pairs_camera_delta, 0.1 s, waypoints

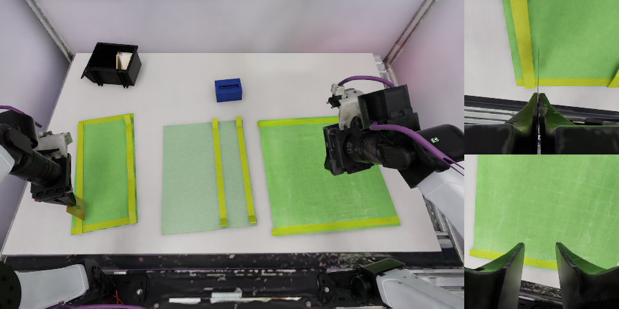R 233 14 600, -15 -5 99, 96 -25 13, 35. L -392 110 645, -2 38 92, 98 -19 9, 0. Camera 709, 1 -45 -89

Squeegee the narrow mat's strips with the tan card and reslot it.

R: position x=+1 y=+0 z=+0 rotation rx=-0.1 ry=+0.2 rz=+0.5 grip=+1 | L: position x=-1 y=+0 z=+8 rotation rx=+0.2 ry=-0.4 rz=+0.5 grip=-1
